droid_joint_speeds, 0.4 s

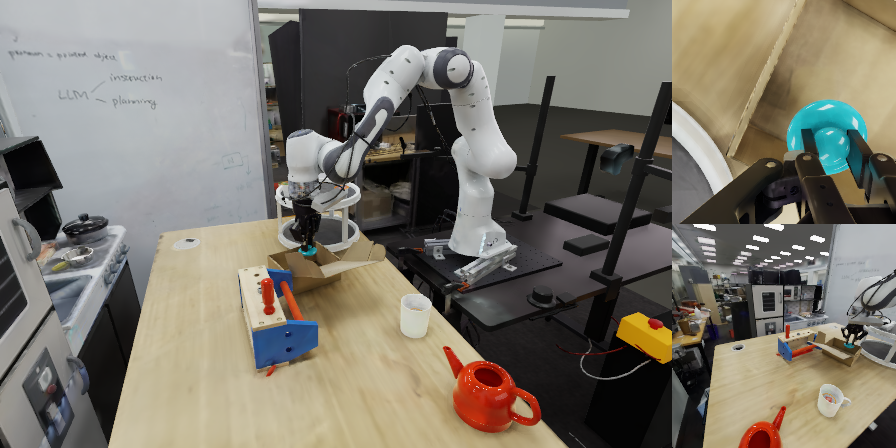R joints -7 21 2 -117 -1 137 47, 588 -52 91, -3 1 -100, 80 60 -1, 26. Camera 904 944 610, -35 -85 -39, -92 38 0

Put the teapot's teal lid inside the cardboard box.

[0.01, 0.16, -0.01, -0.02, 0.00, 0.18, 0.02, 1.00]
